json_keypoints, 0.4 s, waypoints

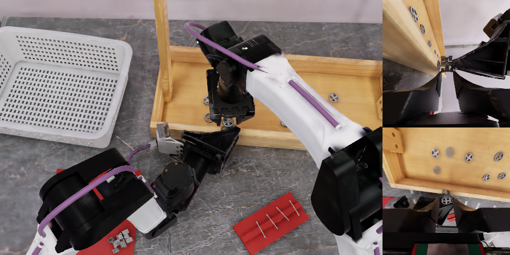R 400 -67 101, 30 3 -95, 11 -99 1, 36. L 372 -76 74, 90 -44 -3, 2 -2 100, 31. Camera -23 -3 841, 47 2 -88, 3 -100 0
{"right": {"points": [363.9, -70.5, 215.6, 397.0, -39.4, 101.1, 403.3, -95.0, 101.5]}, "left": {"points": [264.0, -23.2, 77.4, 372.2, -76.6, 99.5, 371.2, -75.5, 48.8]}}

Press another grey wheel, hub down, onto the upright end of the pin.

{"right": {"points": [364.7, -70.1, 218.1, 397.6, -38.5, 103.6, 403.5, -94.7, 103.7]}, "left": {"points": [264.1, -23.1, 77.5, 371.9, -76.2, 84.2, 371.5, -75.8, 64.2]}}
